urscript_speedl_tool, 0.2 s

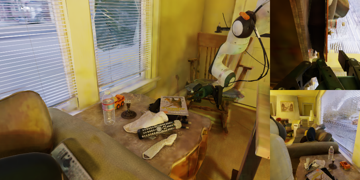R 347 486 986, -92 11 -37, -10 -99 -3, 32. Camera 544, -1 40 91, 100 1 0

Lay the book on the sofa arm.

speedl(in_tool([0.003, -0.015, 0.038, 0.00, 0.00, 0.00]), a=5)
rq_move(163)
